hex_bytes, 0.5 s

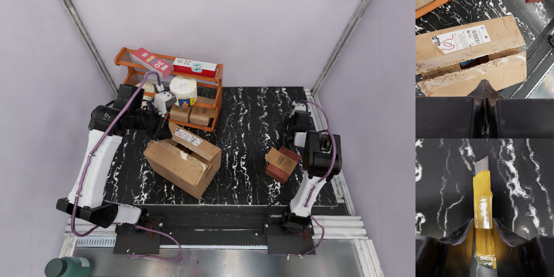R 392 949 644, 13 55 82, 99 2 -17, 23. L -145 642 404, 62 70 35, 66 -22 -72, 0. Camera 975, -2 86 51, 100 2 0

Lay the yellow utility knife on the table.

8038057FF7FF8047F6FFF8047FD801800800800FFF
